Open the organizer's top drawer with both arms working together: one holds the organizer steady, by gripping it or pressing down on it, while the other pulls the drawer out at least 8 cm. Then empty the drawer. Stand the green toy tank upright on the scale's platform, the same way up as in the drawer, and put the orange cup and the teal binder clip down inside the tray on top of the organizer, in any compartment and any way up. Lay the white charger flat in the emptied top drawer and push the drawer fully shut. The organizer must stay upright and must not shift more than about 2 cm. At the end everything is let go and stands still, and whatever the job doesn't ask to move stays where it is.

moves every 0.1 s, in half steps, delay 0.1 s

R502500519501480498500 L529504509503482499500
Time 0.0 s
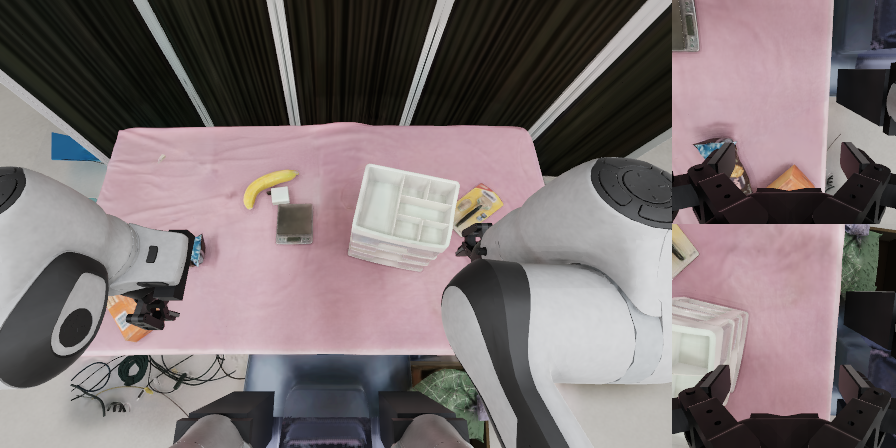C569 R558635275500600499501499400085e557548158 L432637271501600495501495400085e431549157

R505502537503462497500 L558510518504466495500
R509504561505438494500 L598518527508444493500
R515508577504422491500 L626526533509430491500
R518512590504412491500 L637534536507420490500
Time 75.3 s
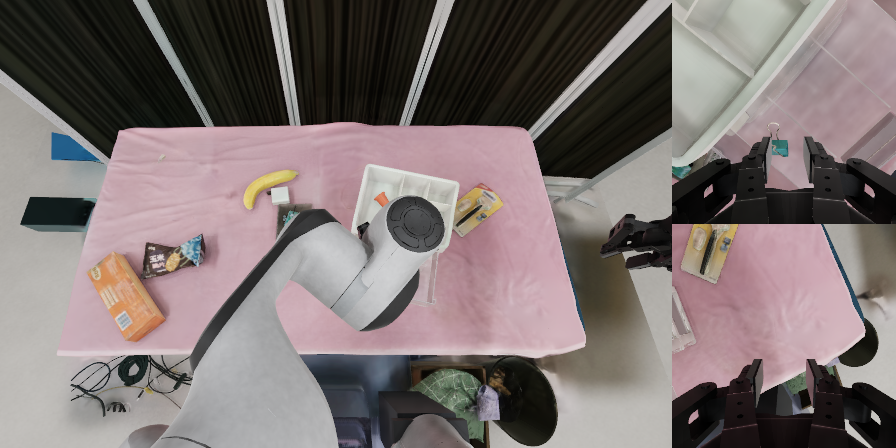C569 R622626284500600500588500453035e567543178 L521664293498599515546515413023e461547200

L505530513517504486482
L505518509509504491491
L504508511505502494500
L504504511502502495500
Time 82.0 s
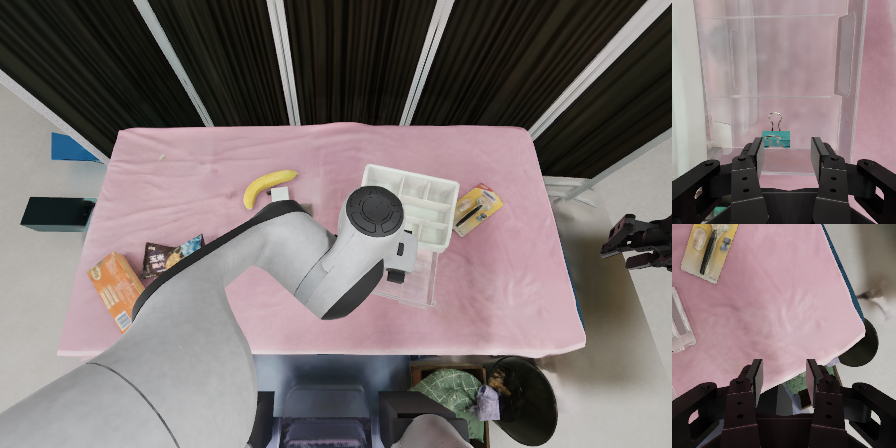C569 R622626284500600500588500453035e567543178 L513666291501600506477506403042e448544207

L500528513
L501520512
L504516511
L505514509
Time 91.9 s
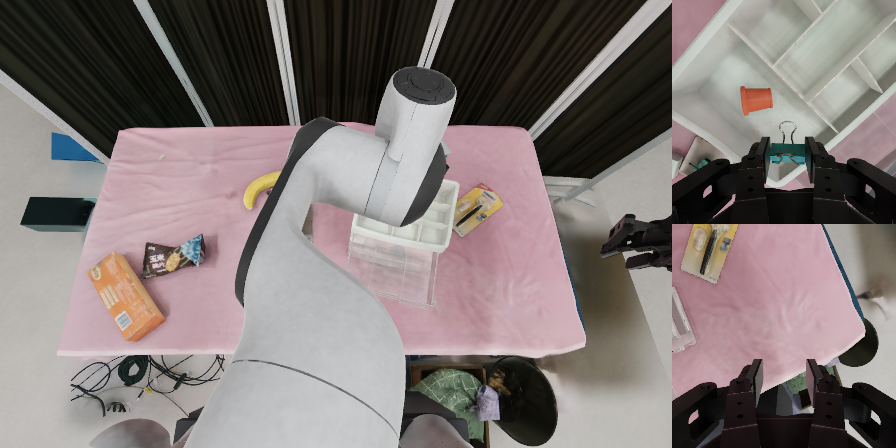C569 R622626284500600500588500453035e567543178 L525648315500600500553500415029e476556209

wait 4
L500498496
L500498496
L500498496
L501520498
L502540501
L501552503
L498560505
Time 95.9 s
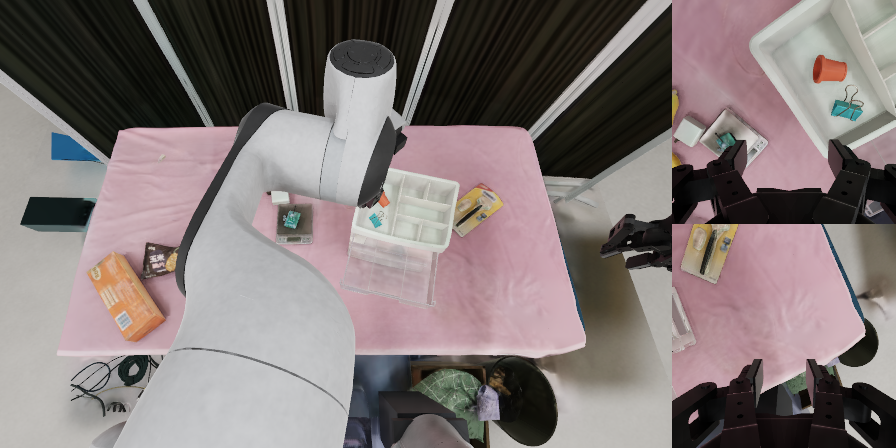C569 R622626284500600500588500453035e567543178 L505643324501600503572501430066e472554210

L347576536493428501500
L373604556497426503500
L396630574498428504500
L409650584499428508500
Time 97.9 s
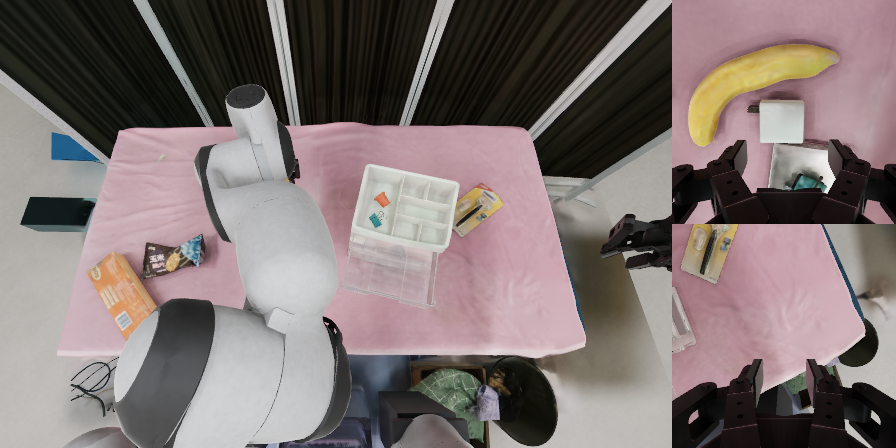C569 R622626284500600500588500453035e567543178 L461689352500600501599500517066e481581243

hold
L500498496
L500498496
L500498496
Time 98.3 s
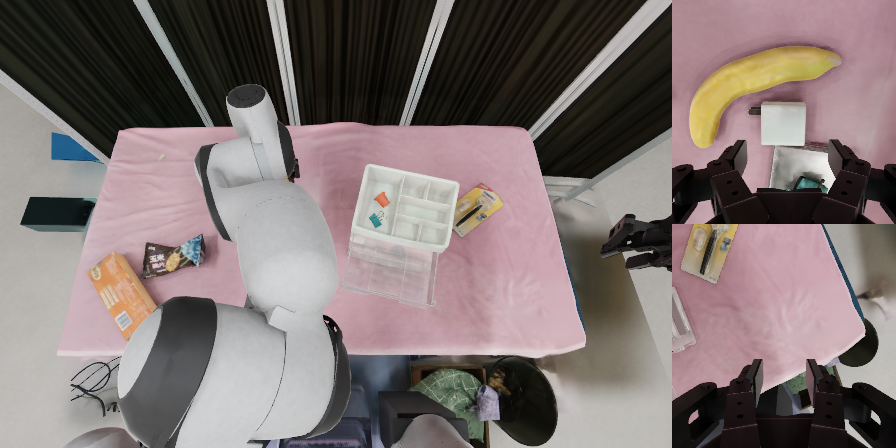C569 R622626284500600500588500453035e567543178 L460690352499600501598501517066e481582243

L502498496
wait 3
L497524497
L494552495
L493568497
L489576499
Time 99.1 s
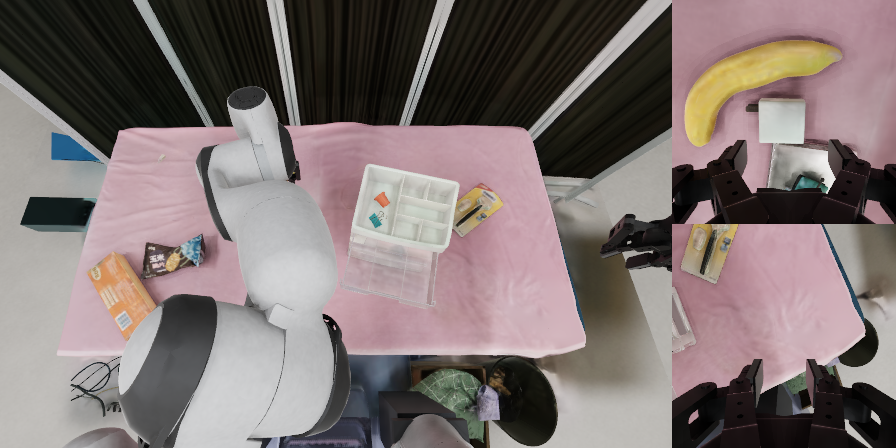C569 R622626284500600500588500453035e567543178 L461692351500600499598500517066e481583244

L490570507
L493562510506502501500
L496552514506502501500
L497546516507504499500
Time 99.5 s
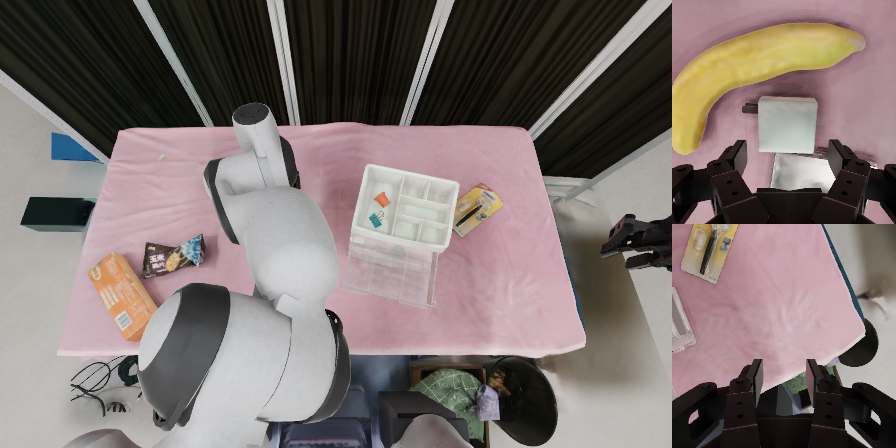C569 R622626284500600500588500453035e567543178 L460702349500600497598501519066e481587246

L496532518507504499500
L496522518507504499500
L496512518508504501500
L497506516508504501500
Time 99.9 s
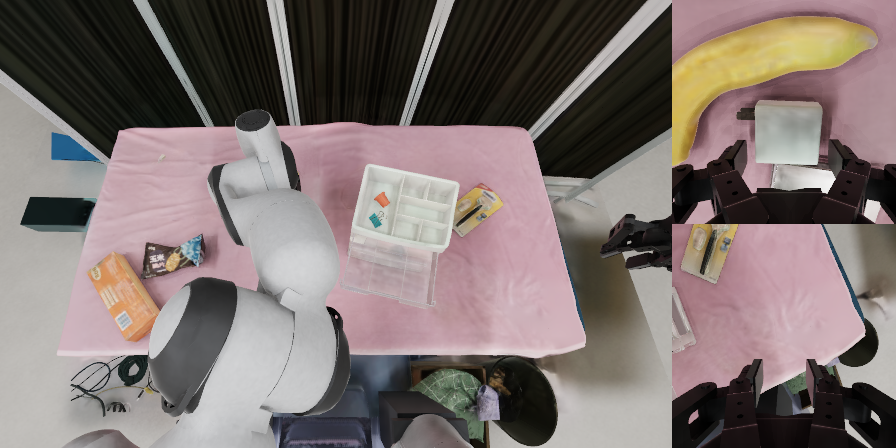C569 R622626284500600500588500453035e567543178 L460706350500600496598501519066e481589248

L498506514508504501500
L498506514506504501500
L498506510506502501500
L499506506
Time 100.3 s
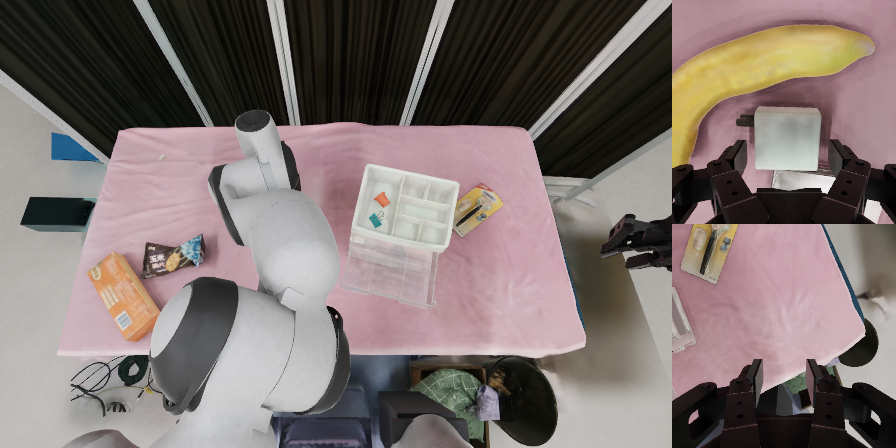C569 R622626284500600500588500453035e567543178 L460706351500600498598500518066e481590248

L498504504
hold
hold
hold
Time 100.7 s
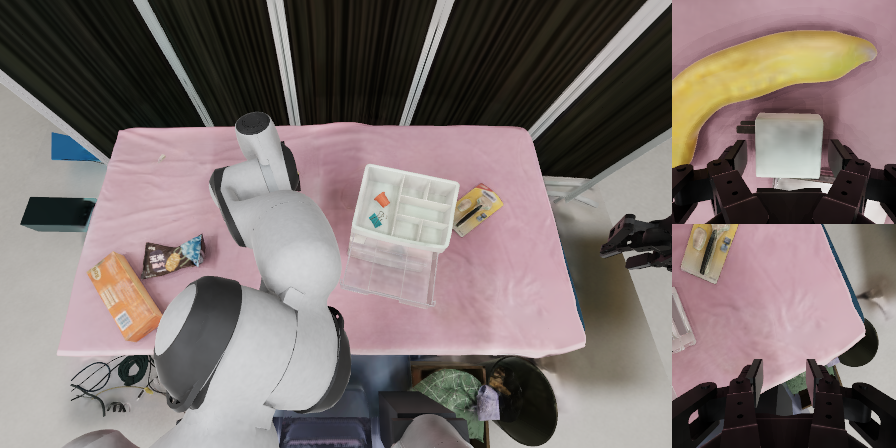C569 R622626284500600500588500453035e567543178 L459707352500600500598500517066e482591248

L503496499
L501498498
L501498498
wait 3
L499498497500500500460
L499498497500500500460
L499498497500500500460
L499498497500500500460
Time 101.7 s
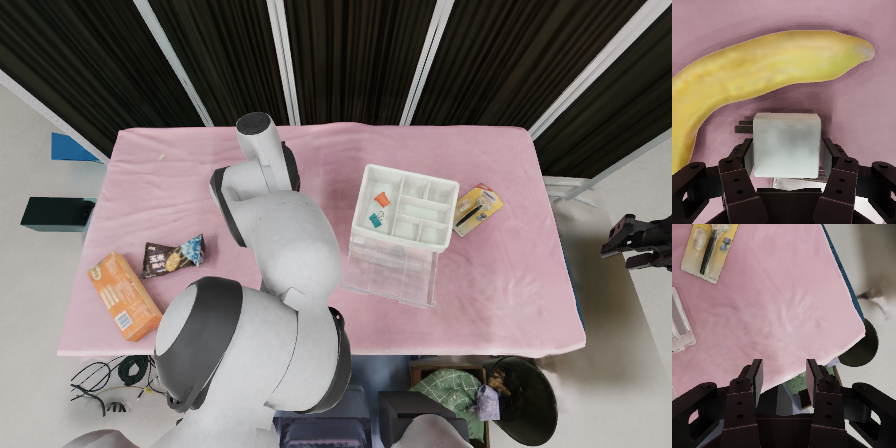C569 R622626284500600500588500453035e567543178 L460707352500600500599500517051e482591248

L499498497500500500460
L499498497500500500460
L499498497500500500460
hold
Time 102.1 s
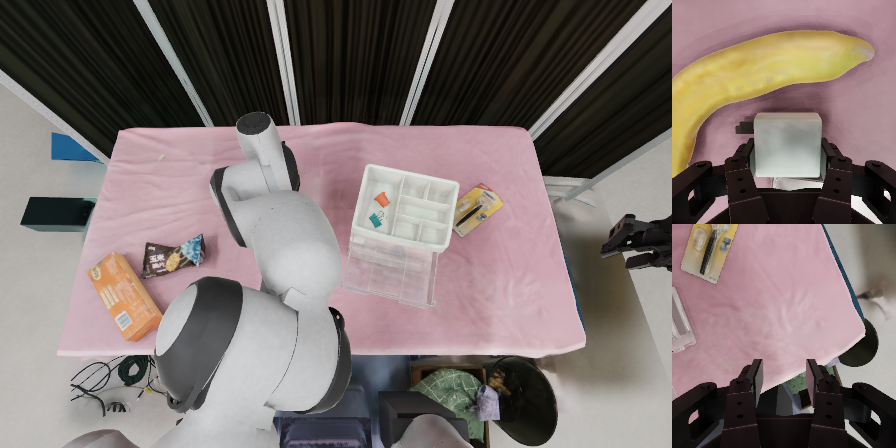C569 R622626284500600500588500453035e567543178 L459707352500600500599500517047e482590248

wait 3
L499460502
L499422506
L506374496
L514340480495502498490
L532346429493506497490
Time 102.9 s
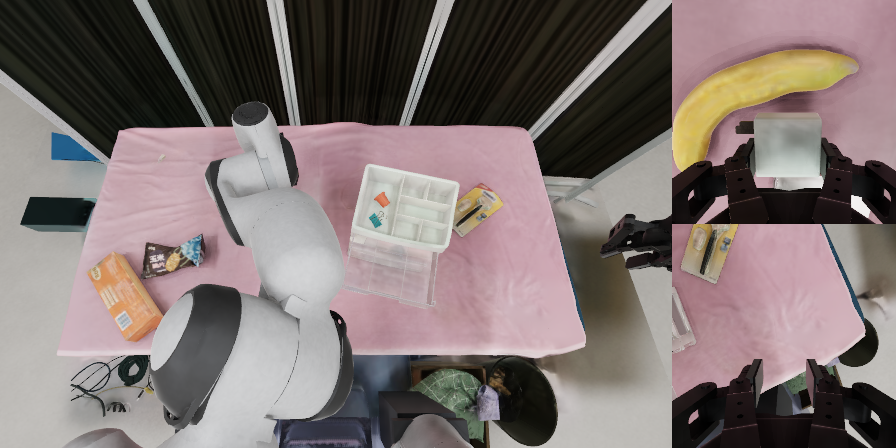C569 R622626284500600500588500453035e567543178 L459697354499600503599501516047e482587245

L550366386492510499490
L563396346492512499490
L572418324490512498490
L572426318490514498490
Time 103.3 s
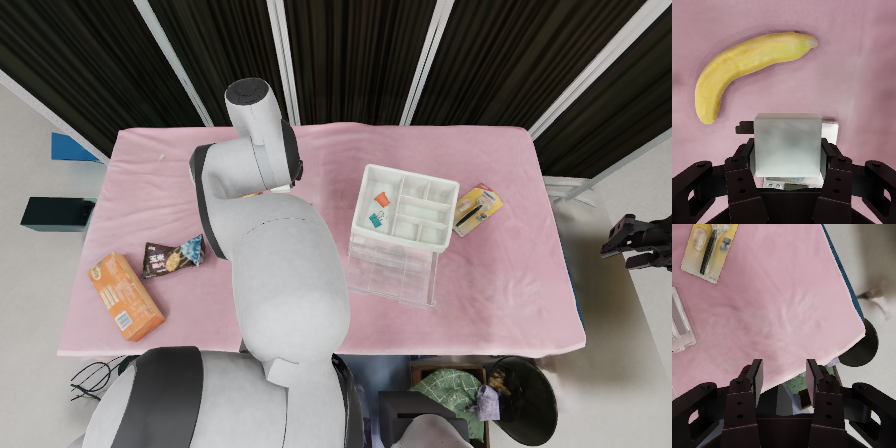C569 R622626284500600500588500453035e567543178 L466676343499600503599501510047e483572230

L566428321492514499490
L564428327495514498490
L563430329495514498490
L566434332495514496490
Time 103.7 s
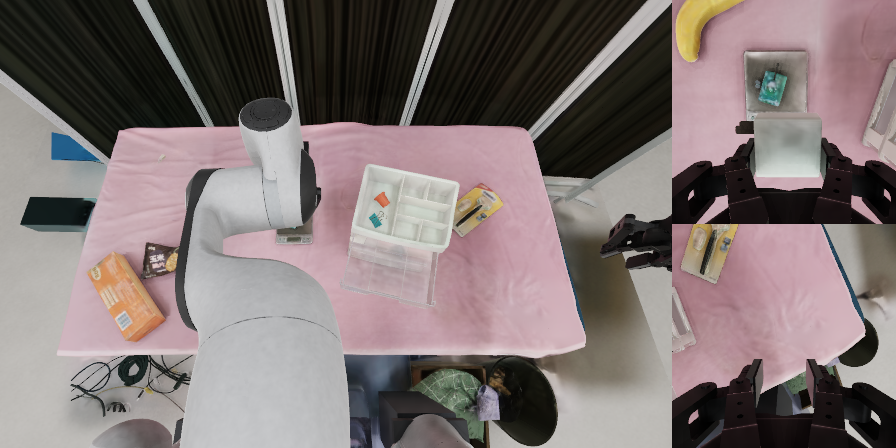C569 R622626284500600500588500453035e567543178 L478664320499600502600501502047e480559207

L568438336495516498490
L586450350496516500490
L601458366496516505490
L623478404497516507490
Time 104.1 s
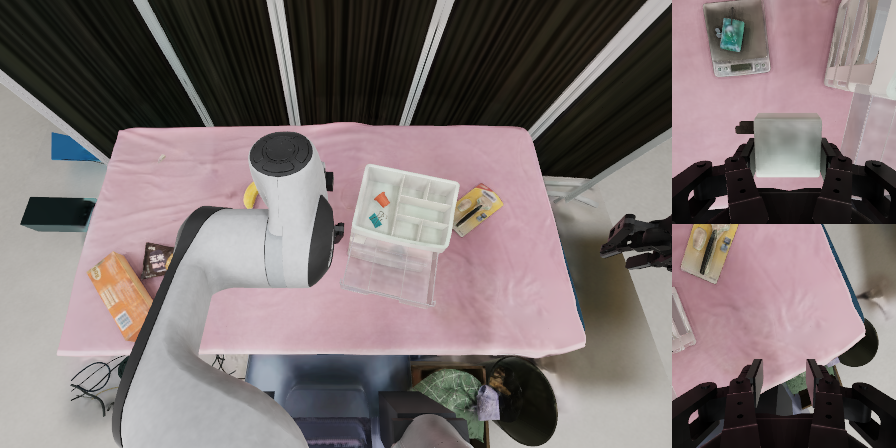C569 R622626284500600500588500453035e567543178 L494653294504600501599496491047e471552184

L639494436498516510490
L649508467499514508490
L657516488498512505490
L641524505497510503490
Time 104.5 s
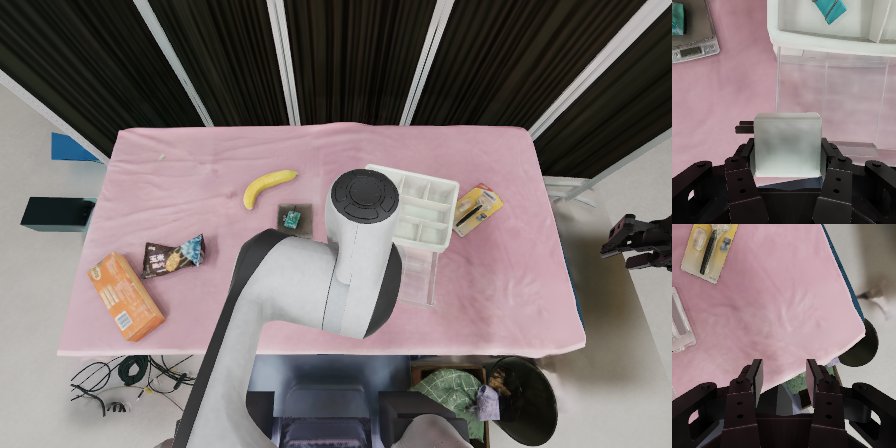C569 R622626284500600500588500453035e567543178 L513654285501600502598499482047e472553178

L623532514497508503490
L582548518
L551564519
L526568516
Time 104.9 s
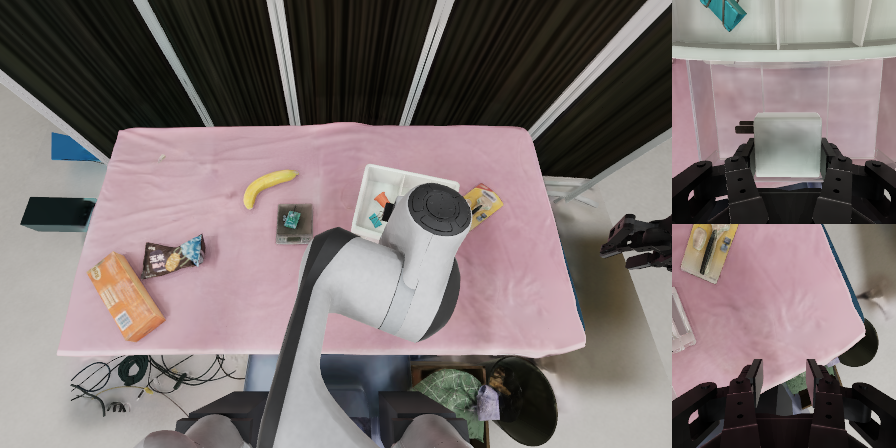C569 R622626284500600500588500453035e567543178 L530660285500600501597500476047e479556183

L510566516
L507544514
L505526513
L505512513
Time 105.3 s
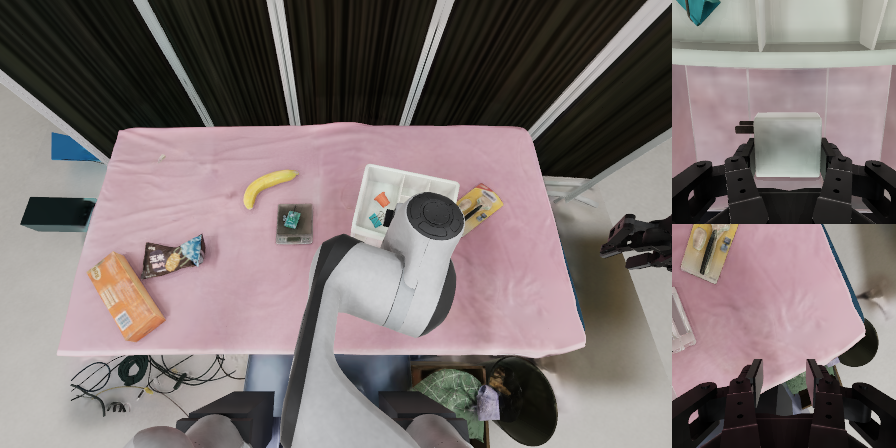C569 R622626284500600500588500453035e567543178 L531668285500600499597499478047e482558187

L505508513
L506506511
L506504511
L505502509
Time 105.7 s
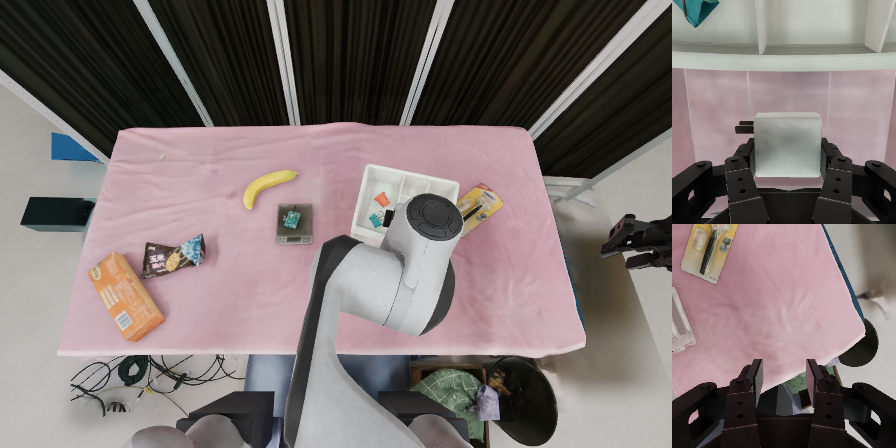C569 R622626284500600500588500453035e567543178 L531670286500600500597500477047e483559187

L506500507
L504500502
hold
hold
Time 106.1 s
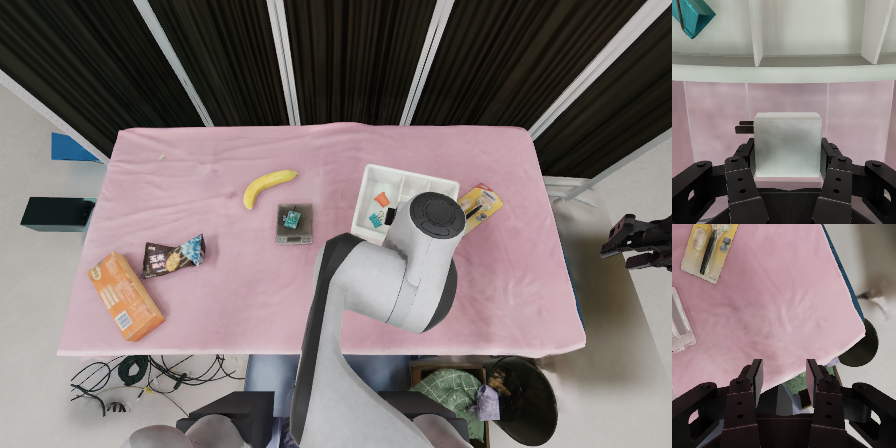C569 R622626284500600500588500453035e567543178 L532670287500600501597501477047e484560188

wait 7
L499508497
L499518497
L498528499
L497536501
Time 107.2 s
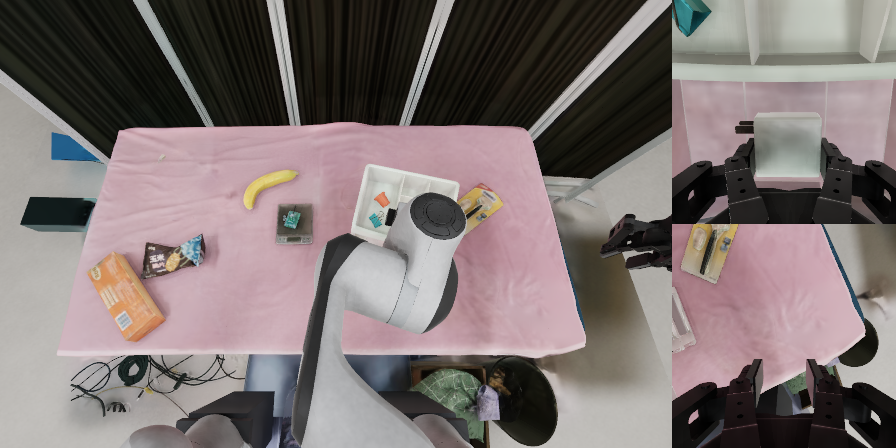C569 R622626284500600500588500453035e567543178 L532671286500600500597500477047e484560188

L497530503
L496520505
L497510507
L499506508
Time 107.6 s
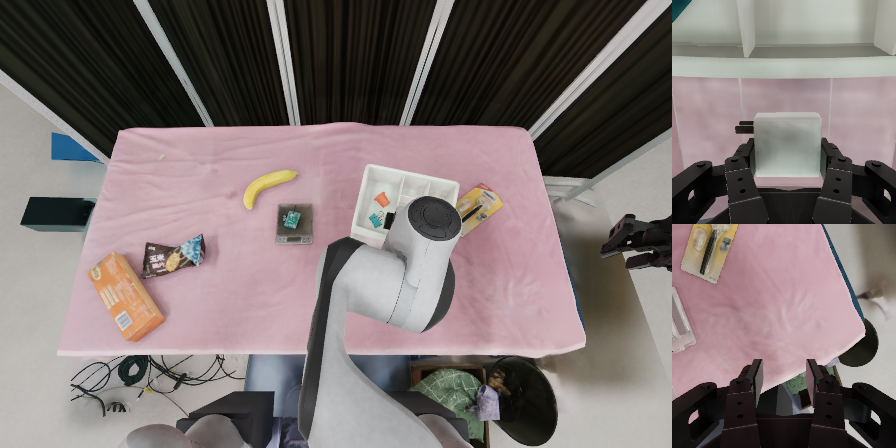C569 R622626284500600500588500453035e567543178 L532674286499600498597500477047e486561189

L499506506503500497515
L499506506503500497515
L499506506503500499515
L498506504503500499510
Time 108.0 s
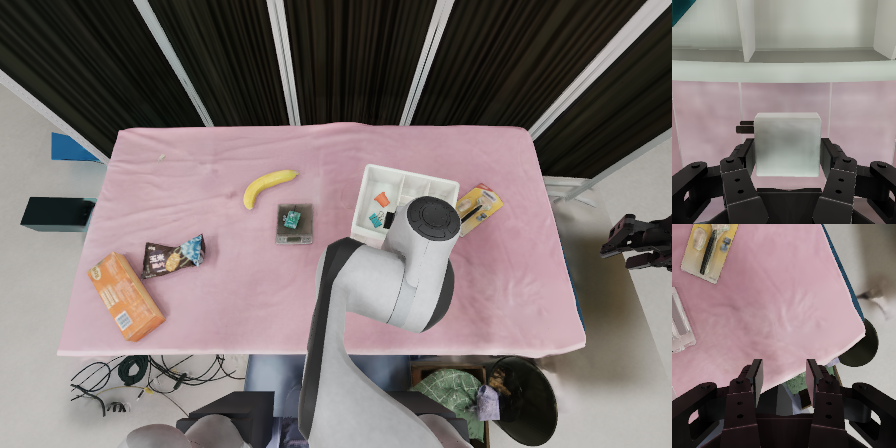C569 R622626284500600500588500453035e567543178 L532674286500600499597500477057e486562189

L497504501
L498502499
hold
hold
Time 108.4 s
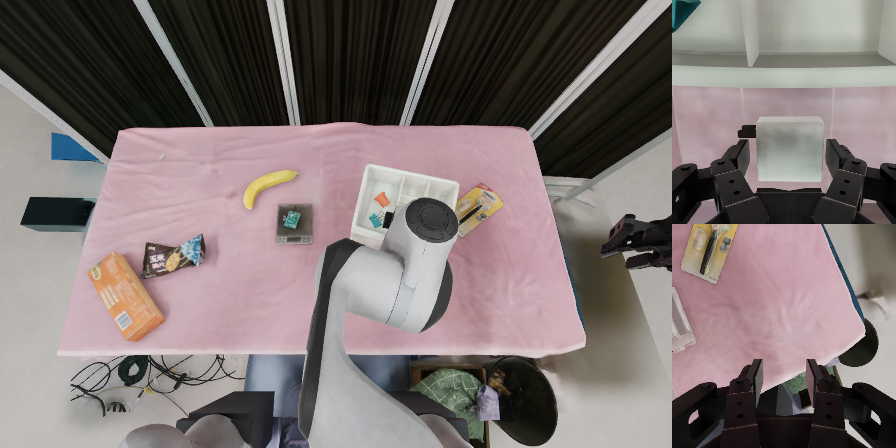C569 R622626284500600500588500453035e567543178 L532675287500600500597500477062e486562189

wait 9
L500462496
L498424495
L487390470502500501460
L475372445502500501460
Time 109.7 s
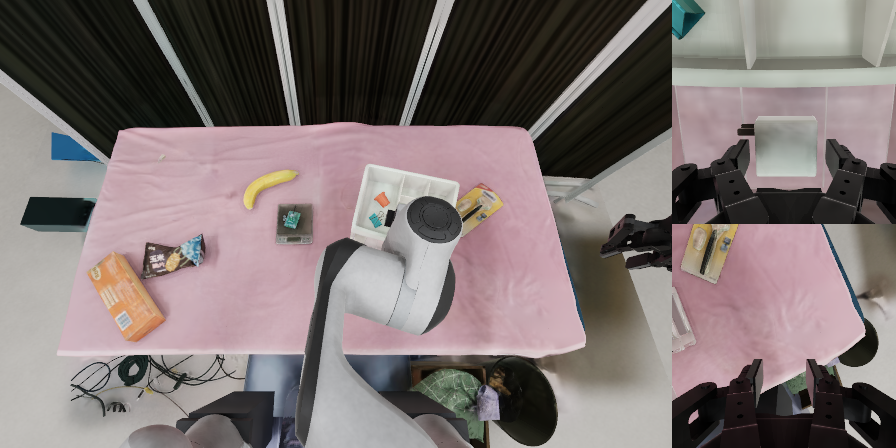C569 R622626284500600500588500453035e567543178 L533670287501600502597499477061e484560186

L454406402506498501460
L441452370507496499460
L438512375508496501460
L443548399509496504469
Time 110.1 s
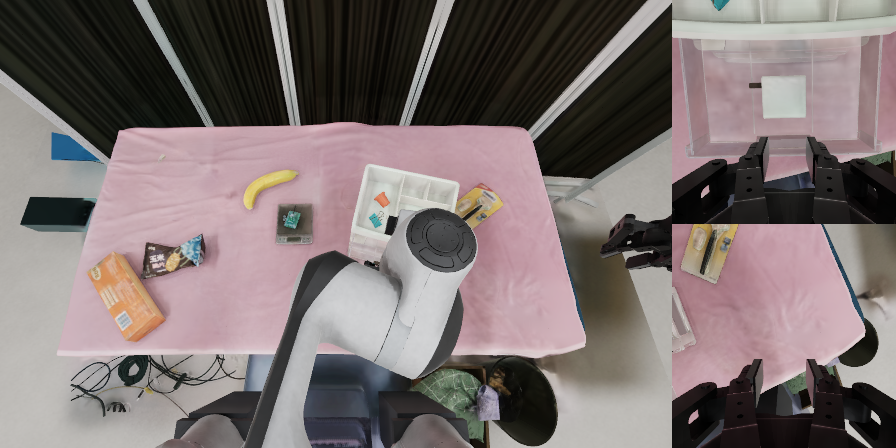C569 R622626284500600500588500453035e567543178 L529655275504600506597497475027e472554175

L458564452509494504478
L472562494509492504487
L487542529508492501500
L499524546506494501500
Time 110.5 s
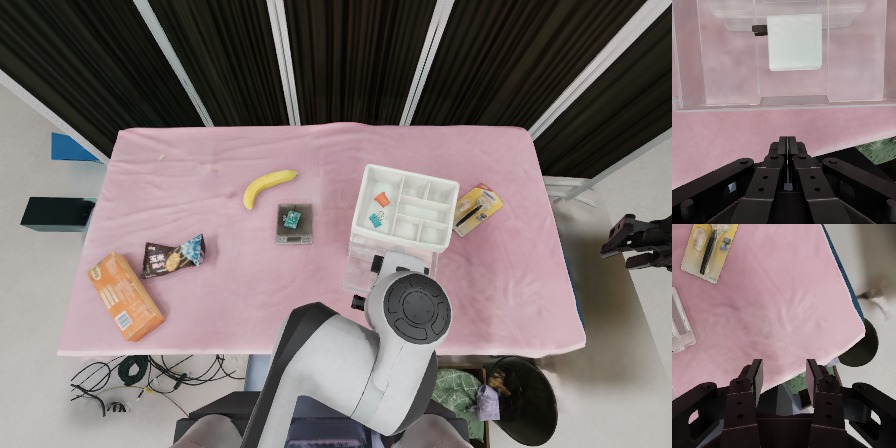C569 R622626284500600500588500453035e567543178 L524664266503600509597500475002e467553167

L511510562510494498500
L521502574515496496500
L529498586521498492499
L532496594526500492499
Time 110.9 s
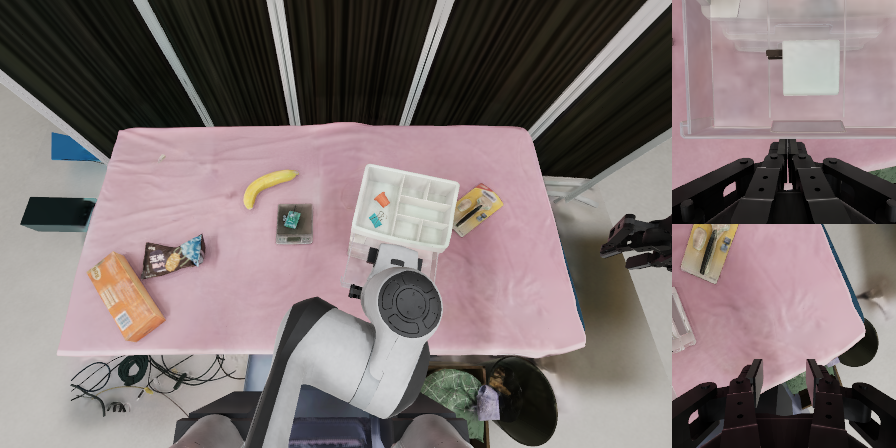C569 R622626284500600500588500453035e567543178 L524667274503599517597501477002e471554171

L534496599528500491499
L535498602528500491499
L532496594526500492499
L531496587523500493499
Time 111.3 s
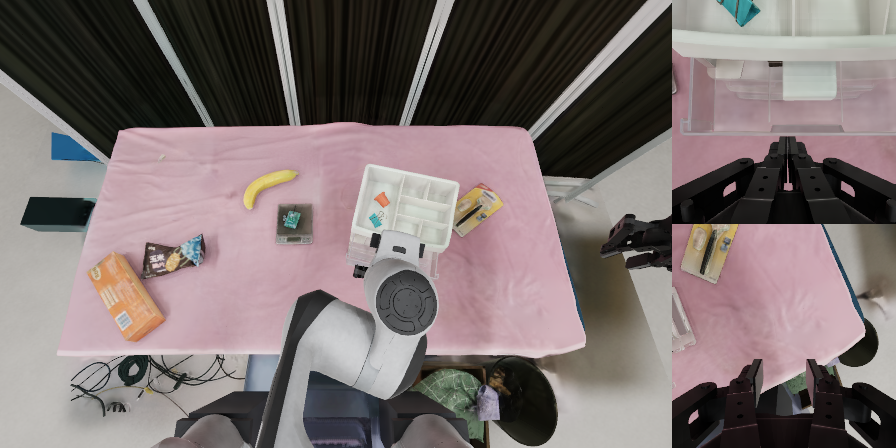C569 R622626284500600500588500453035e567543178 L527668287507595531597500478002e476556176

L525496571517500497499
L522496558512500499499
L521496551506500501499
L520496549
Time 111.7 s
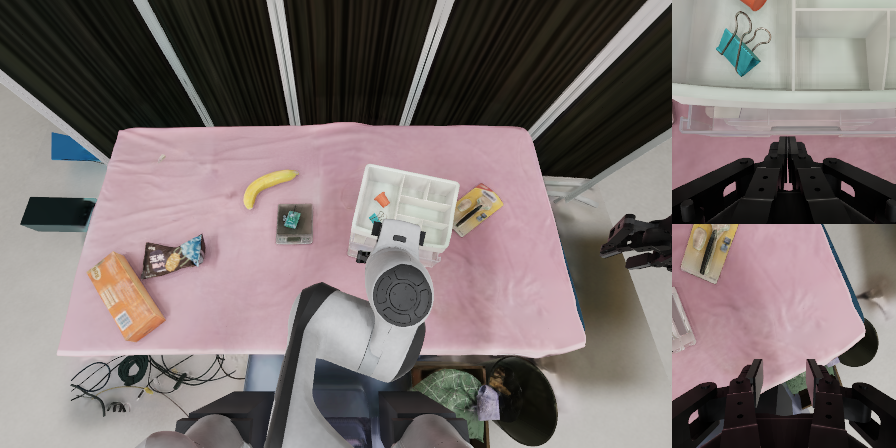C569 R622626284500600500588500453035e567543178 L529668295510592538597499478002e479557181

L517496539
L513496530
L511496520
L510498518
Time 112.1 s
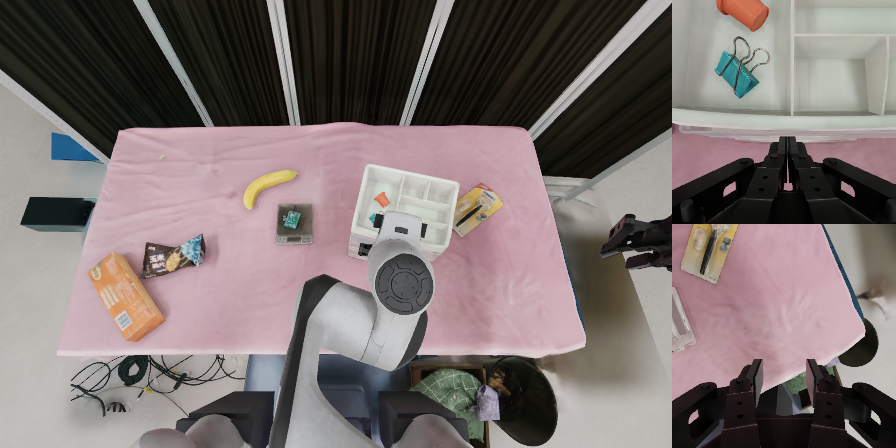C569 R622626284500600500588500453035e567543178 L530668299510591539597499478002e481558183

L509498515
L509498515
L507500514
L505500509
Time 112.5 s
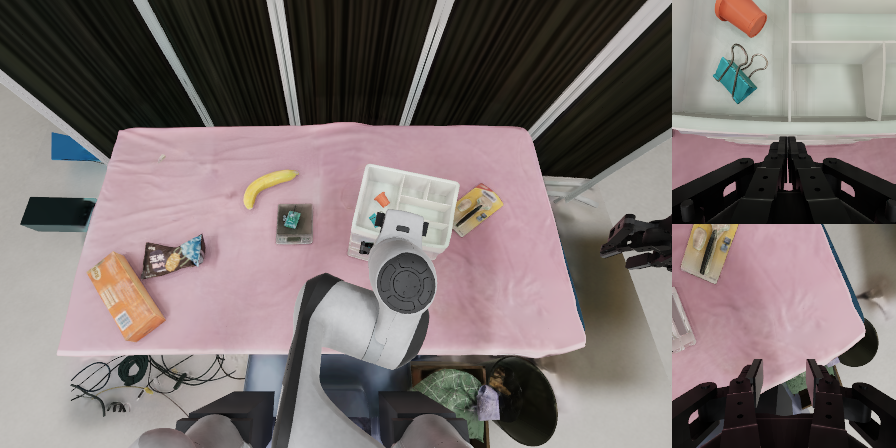C569 R622626284500600500588500453035e567543178 L531667300510591540597499478002e481558183

L502502505
hold
hold
hold
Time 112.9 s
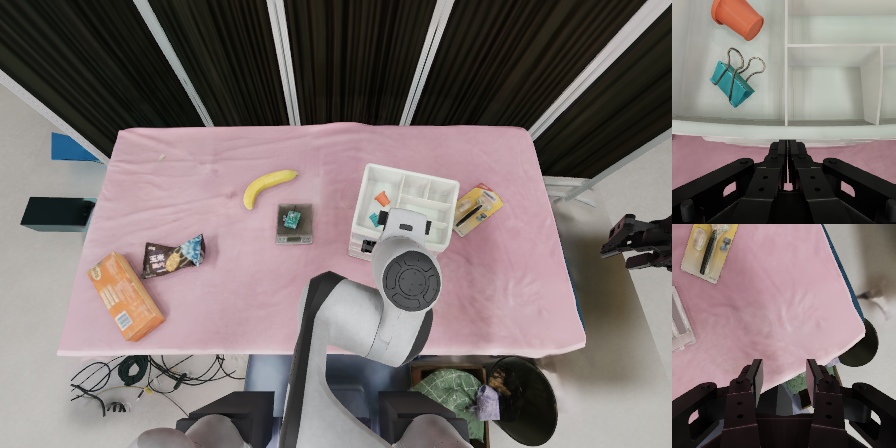C569 R622626284500600500588500453035e567543178 L532667301509591540597500478002e483560183

hold
hold
hold
L484486468497500501540
L470474436497500501540
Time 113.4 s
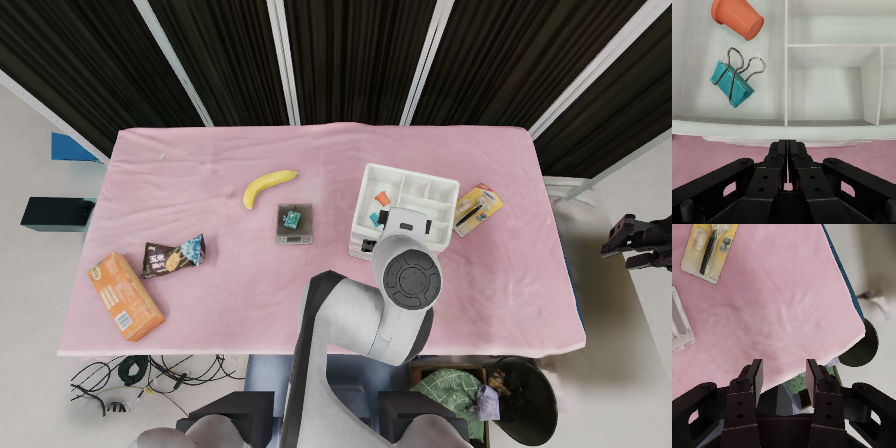C569 R622626284500600500588500453035e567543178 L532667301509591540597500478003e482559182

L440436420490500502540
L414410408485502504537
L405408415482500505529
L402418427480500504520
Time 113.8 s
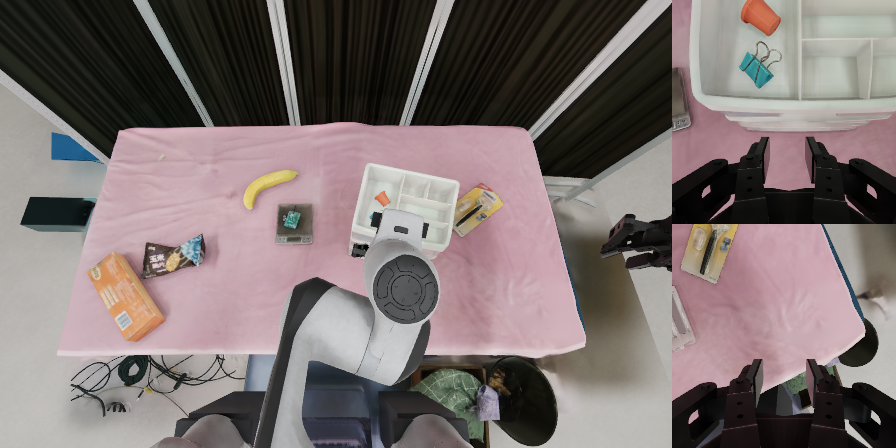C569 R622626284500600500588500453035e567543178 L526656294509592537597500477035e475556173

L414448439484500506511
L425468448488500508500
L444494459490500508500
L458512466491500509500
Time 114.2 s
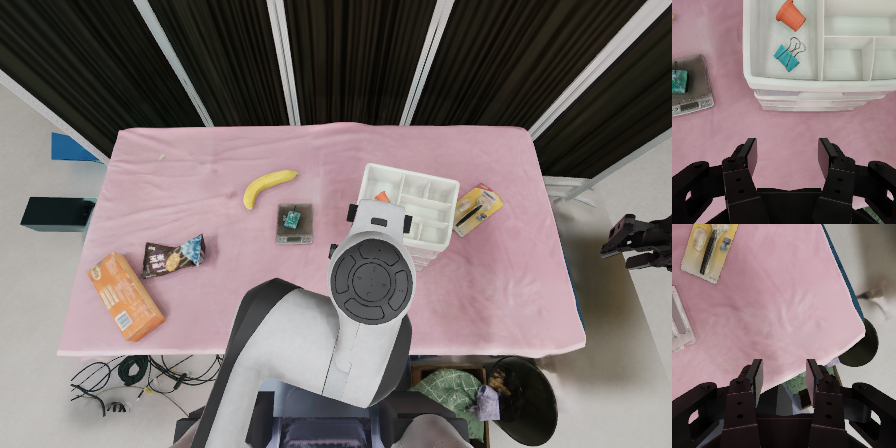C569 R622626284500600500588500453035e567543178 L517643288510594532597497478050e466554164

L467524472494502508500
L471528476494502508500
L471528478494502508500
L472528479493500506500
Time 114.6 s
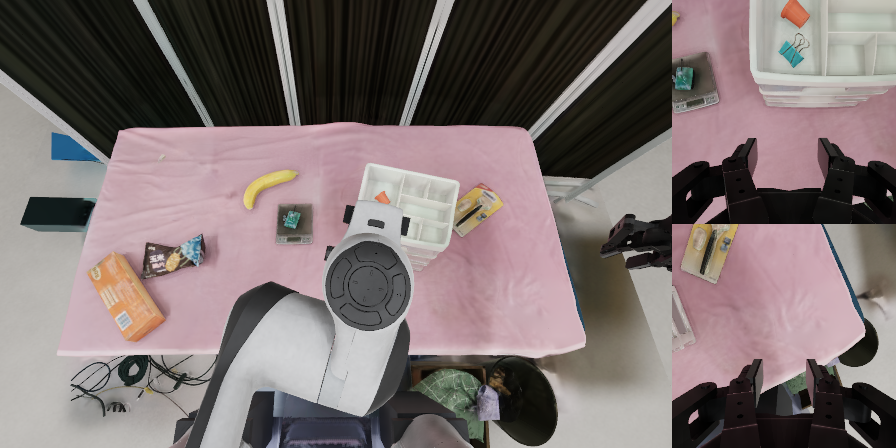C569 R622626284500600500588500453035e567543178 L515642287509595531597499477050e465555161

L478524481494500504500
L488516488
L499510493
L505504498
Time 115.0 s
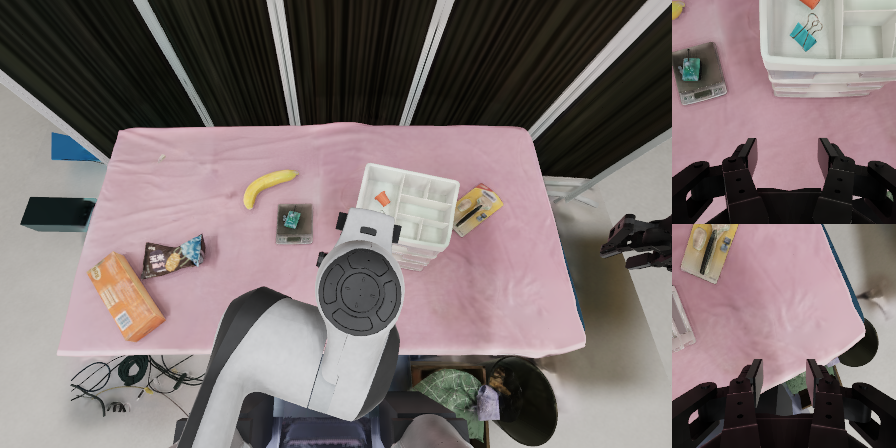C569 R622626284500600500588500453035e567543178 L511645285506595530597501476050e464554161

L508500501
L507498503
L506496505
L506496505
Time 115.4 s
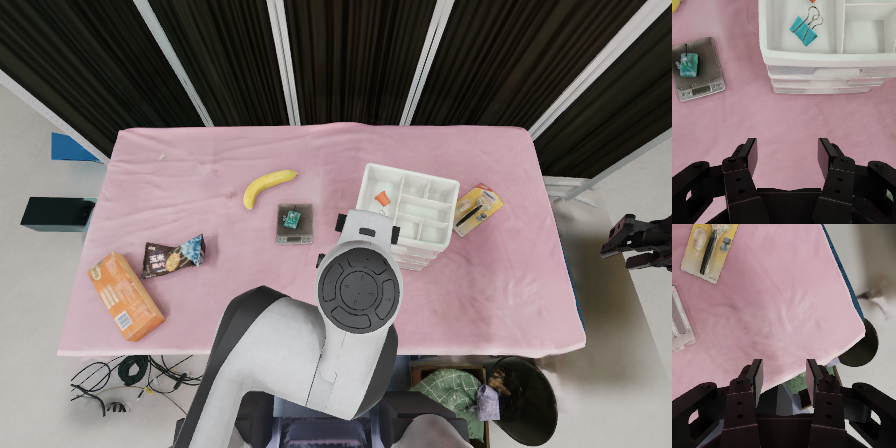C569 R622626284500600500588500453035e567543178 L511645284507596528597500477050e463554161

L506494505
L506494505
L504496506
L500498504
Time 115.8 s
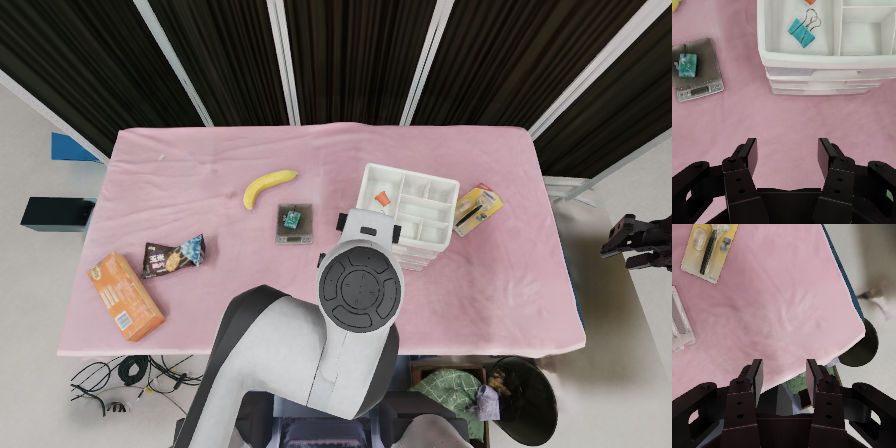C569 R622626284500600500588500453035e567543178 L512645284507596528597500477050e463554162

hold
hold
hold
hold
